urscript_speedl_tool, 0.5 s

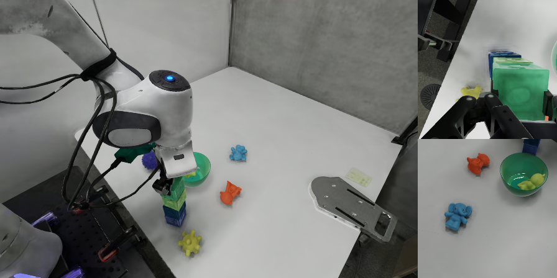R -104 503 347, -11 99 6, 39 -1 92, 48. Camera 706, 0 68 73, 100 -1 0

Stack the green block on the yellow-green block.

speedl(in_tool([0.000, 0.001, -0.001, 0.00, 0.00, 0.00]), a=5)
rq_move(0)
